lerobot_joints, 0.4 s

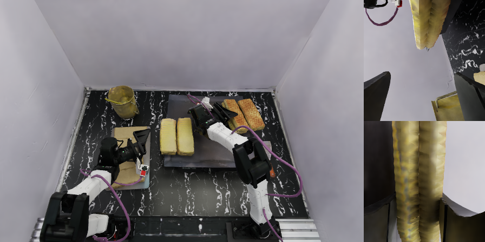R joints 30 125 90 -18 73 -33, 476 -230 148, 62 -75 -22, 6 -23 97, 50. L joints -5 78 27 27 50 116, 351 164 159, 52 -82 -24, -4 26 -97, 87. Camera -82 31 985, 53 -2 -85, 0 -100 3
{"right_j1.pos": 29.5, "right_j2.pos": 125.1, "right_j3.pos": 90.3, "right_j4.pos": -17.9, "right_j5.pos": 73.1, "right_j6.pos": -33.3, "right_grip.pos": 57, "left_j1.pos": -5.2, "left_j2.pos": 78.3, "left_j3.pos": 27.3, "left_j4.pos": 27.1, "left_j5.pos": 50.0, "left_j6.pos": 115.5, "left_grip.pos": 99}

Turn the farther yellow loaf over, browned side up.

{"right_j1.pos": 29.7, "right_j2.pos": 124.9, "right_j3.pos": 90.7, "right_j4.pos": -17.3, "right_j5.pos": 72.5, "right_j6.pos": -33.1, "right_grip.pos": 54, "left_j1.pos": -5.2, "left_j2.pos": 78.3, "left_j3.pos": 27.3, "left_j4.pos": 27.1, "left_j5.pos": 50.0, "left_j6.pos": 115.5, "left_grip.pos": 99}
